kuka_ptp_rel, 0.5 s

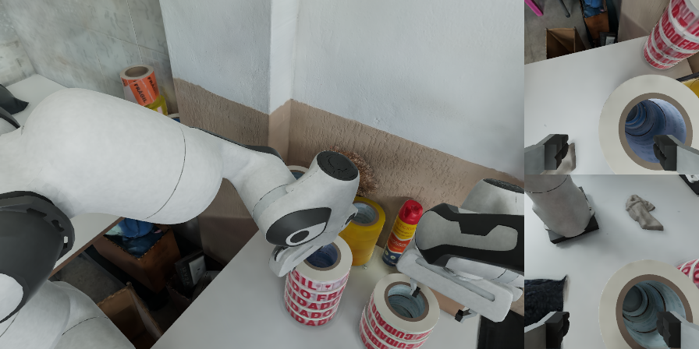R joints 10 -21 -6 -160 6 124 -113, 307 -266 214, -27 10 -96, 37 93 -1, 77. L joints -24 -12 -21 -146 5 134 -57, 321 15 258, 9 11 -99, 82 -58 1, 75. Camera -126 -6 873, 73 19 -66, 26 -97 0

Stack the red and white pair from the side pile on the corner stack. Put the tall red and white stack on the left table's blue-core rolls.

R: PTP_REL {A1 0.48, A2 8.93, A3 0.11, A4 -1.34, A5 2.75, A6 10.06, A7 -2.81}
R: GRIP(78.0)
L: PTP_REL {A1 1.59, A2 6.77, A3 -0.99, A4 -1.70, A5 5.12, A6 7.70, A7 -4.42}
L: GRIP(77.7)
